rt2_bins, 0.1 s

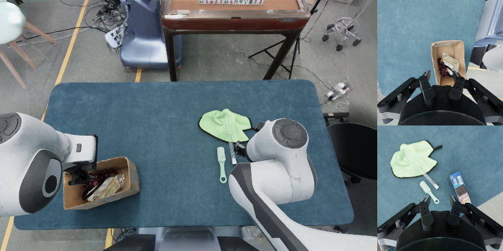R 408 -224 179, 6 -3 -100, -55 -84 0, 55. L 355 313 249, -1 1 -100, -99 -15 0, 63. Camera 251 -8 869, 38 1 -92, 3 -100 0

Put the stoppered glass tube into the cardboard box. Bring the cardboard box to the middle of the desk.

0 133 129 121 128 127 143 110 130 131 125 128 128 130 80
